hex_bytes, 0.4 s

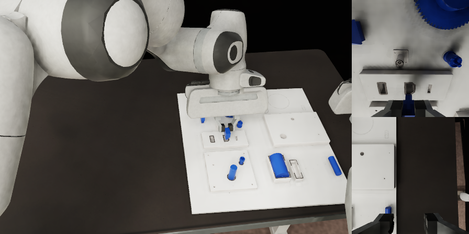R 455 581 532, 0 100 0, 100 0 9, 32. L 143 657 564, 6 89 -45, 99 -2 10, 11. Camera 708, 2 74 67, 100 -2 0

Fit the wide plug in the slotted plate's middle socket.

8017FB7FC8008008009388047FE8137E87FD809FFF
